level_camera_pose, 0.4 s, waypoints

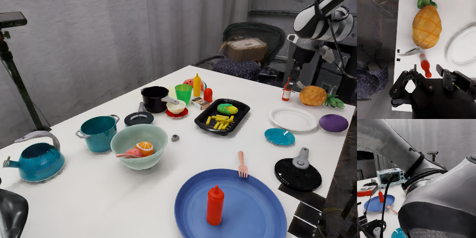R 476 412 908, -15 99 5, -43 -2 -90, 68. Camera 487, -1 53 84, 100 3 0
R619603477485599505457498410068

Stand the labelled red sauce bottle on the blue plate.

R619608478484598508457500410068
